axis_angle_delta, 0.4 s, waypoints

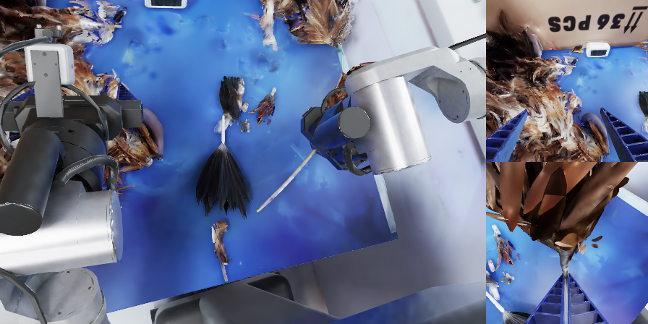R 292 -168 89, 15 -23 -96, -86 -52 -1, 6. L 437 215 185, 80 -14 -59, -16 -99 1, 103. Camera 182 160 711, 17 -27 -95, -26 -94 22

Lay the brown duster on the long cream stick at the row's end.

right position: -2.1 -4.4 0.0; rotation: -0.02 0.01 1.00 25.7; gripper: 0.0
